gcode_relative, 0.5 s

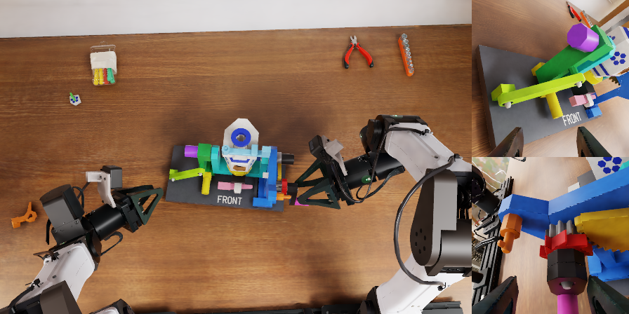R 254 -116 135, -18 90 -40, 84 -7 -54, 50. L 274 194 101, 58 -74 -33, -40 -61 68, 38. Camera 33 35 906, 36 -2 -93, -4 -100 1

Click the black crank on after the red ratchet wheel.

T1 G91 G1 X-0.3 Y-2.5 Z1.4 A-0.1 B-0.3 C0.1 S50.4
T2 G91 G1 X0.0 Y0.0 Z0.0 A0.0 B0.0 C0.0 S38.3
